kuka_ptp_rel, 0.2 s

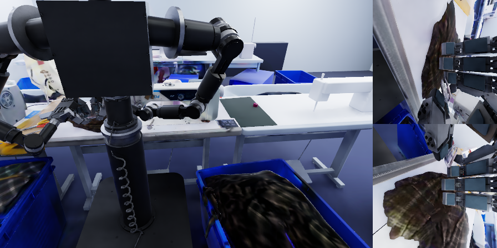R joints 112 -94 -133 -50 11 -24 7, 247 201 91, -10 32 -94, -94 -33 -1, 15, tips -112 -69 127, -99 -99 124, -66 -106 121, -44 -124 114. L joints -66 -49 -23 94 123 -95 40, 235 246 92, 25 -46 -85, 95 31 11, 14, tips -111 69 128, -97 98 124, -65 105 119, -45 125 113. Camera -812 -185 621, 87 -10 -49, -11 -99 0

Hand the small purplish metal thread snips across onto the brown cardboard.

R: PTP_REL {A1 -0.20, A2 -0.12, A3 -0.06, A4 0.31, A5 0.00, A6 -0.35, A7 0.03}
R: GRIP(25.1)
R: SET_index({index_x -2.4, index_y -3.4, index_z 3.3})
R: SET_middle({middle_x -6.2, middle_y -8.7, middle_z 5.0})
R: SET_ring({ring_x -5.7, ring_y -8.7, ring_z 4.6})
L: PTP_REL {A1 0.04, A2 -0.16, A3 -0.08, A4 -0.08, A5 -0.04, A6 -0.02, A7 0.10}
L: GRIP(13.4)
